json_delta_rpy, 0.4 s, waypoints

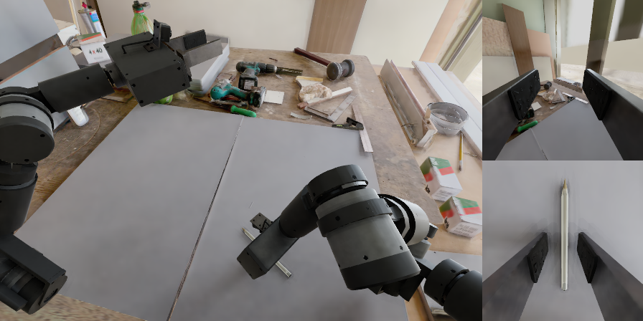R 345 -68 41, 19 16 -97, 62 -78 0, 34. L 597 24 366, 49 -87 8, -87 -50 0, 50. Base. Head -5 45. Camera 152 -6 526, 68 -5 -73, -7 -100 -1

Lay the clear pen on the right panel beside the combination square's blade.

{"right": {"position": {"x": 0.7, "y": -0.4, "z": -4.9}, "rotation": {"roll": -0.1, "pitch": 0.1, "yaw": -0.1}, "grip": 0.39}, "left": {"position": {"x": 0.1, "y": 0.1, "z": -0.1}, "rotation": {"roll": 0.0, "pitch": 0.0, "yaw": 0.1}}, "base": {"forward": -0.1, "left": 0.1, "turn_left": 0.0}, "head": {"pan": 0.1, "tilt": -0.1}}
